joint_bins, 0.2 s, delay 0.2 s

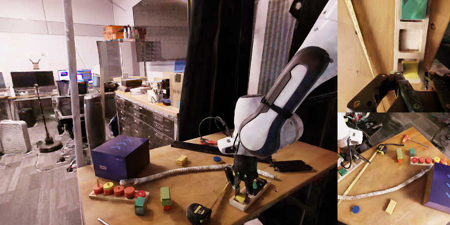R joints 0 -4 -12 -161 -3 157 -99, 371 -74 28, 0 0 -100, -100 2 0, 27. Camera 136 475 469, 71 -66 -25, -69 -73 -2

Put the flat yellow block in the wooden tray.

127 127 128 127 124 128 129 135
